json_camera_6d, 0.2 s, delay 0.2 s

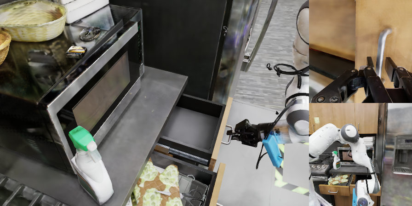R 310 130 995, -78 15 61, -50 -74 -45, 26. Camera 694, 0 -71 -70
{"arm": {"position": [0.310, 0.130, 0.995], "rotation": [-0.380, 0.652, -0.656, -0.497, -0.742, -0.450], "gripper": 0.026}}

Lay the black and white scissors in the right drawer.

{"arm": {"position": [0.329, 0.115, 0.940], "rotation": [-0.215, 0.751, -0.625, -0.597, -0.607, -0.524], "gripper": 0.041}}
